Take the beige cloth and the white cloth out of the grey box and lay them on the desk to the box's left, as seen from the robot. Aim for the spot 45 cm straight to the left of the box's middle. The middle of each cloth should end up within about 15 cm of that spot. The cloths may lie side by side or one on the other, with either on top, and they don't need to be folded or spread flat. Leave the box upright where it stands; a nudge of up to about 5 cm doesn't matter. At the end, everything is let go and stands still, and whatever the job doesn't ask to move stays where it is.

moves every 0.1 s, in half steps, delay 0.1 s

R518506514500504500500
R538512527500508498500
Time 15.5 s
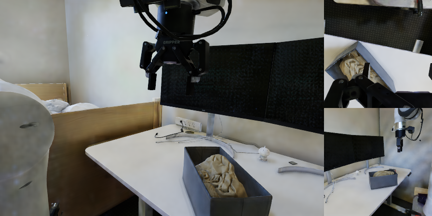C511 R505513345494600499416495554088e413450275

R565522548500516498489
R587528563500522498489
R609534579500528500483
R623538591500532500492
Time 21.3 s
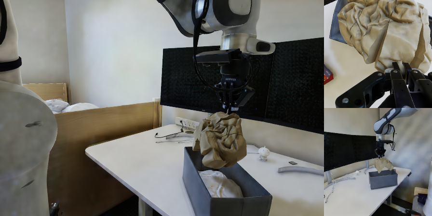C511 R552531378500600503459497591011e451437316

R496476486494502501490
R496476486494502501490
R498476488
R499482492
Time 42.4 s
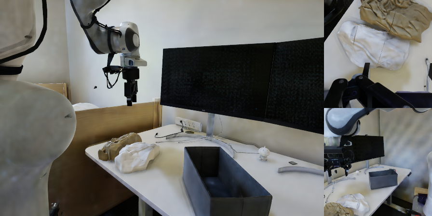C511 R467539454503600502507497600088e446441338

R485488492495500507500
R485488492495500507500
R485488492495500507500
R487488494495500507500
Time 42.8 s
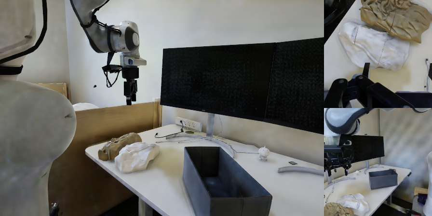C511 R466539454502600501508498600088e446441338

R492490497
R496494499
R502500500
R504502499
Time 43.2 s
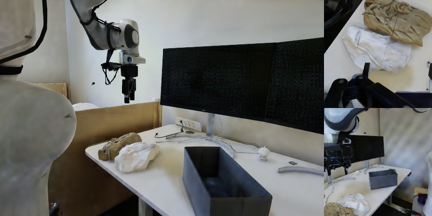C511 R464537453500600500508500600088e445441338

R504504499
R502504502
hold
hold
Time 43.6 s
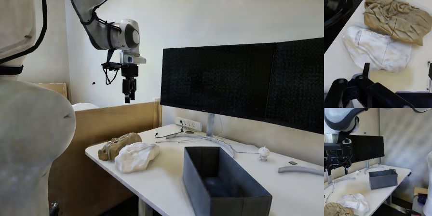C511 R465537453500600500508500600088e446441338

hold
hold
hold
hold
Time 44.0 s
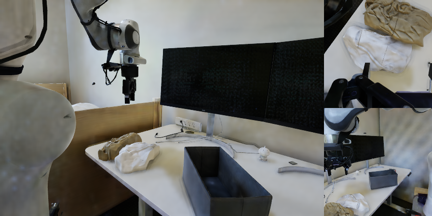C511 R465537453500600499508501600088e446441339

hold
hold
hold
hold
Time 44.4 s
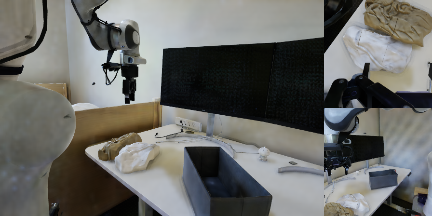C511 R465537453500600499508501600088e446441339

hold
hold
hold
hold
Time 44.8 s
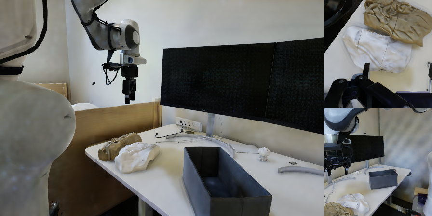C511 R465537453500600499508501600088e446441339

hold
hold
hold
hold
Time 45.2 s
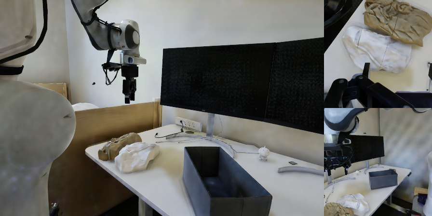C511 R465537453500600499508501600088e446441339

done
